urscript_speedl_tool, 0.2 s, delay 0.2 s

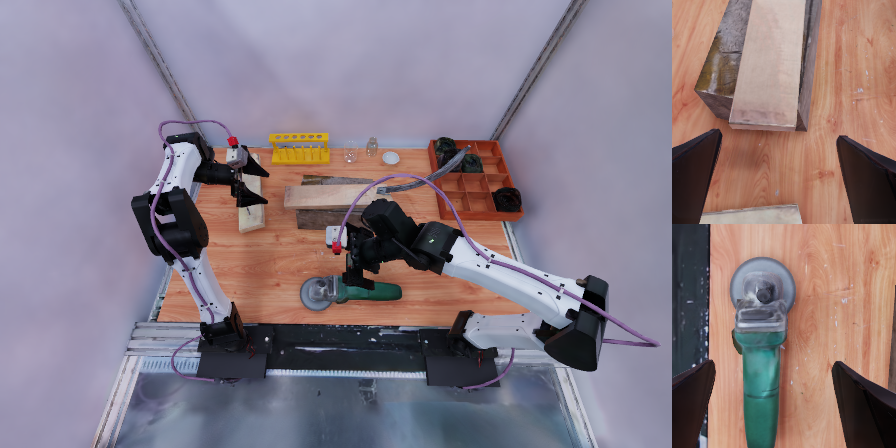R 19 652 265, -75 66 5, 0 -7 100, 87. L -219 649 510, 94 32 10, 8 7 -99, 87. Camera 857, -1 86 51, 100 2 0

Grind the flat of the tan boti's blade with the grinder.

speedl(in_tool([-0.030, -0.010, 0.000, 0.02, -0.12, 0.05]), a=5) # right
rq_move(0) # right
speedl(in_tool([0.000, 0.000, 0.000, 0.00, 0.00, 0.00]), a=5) # left
rq_move(0) # left
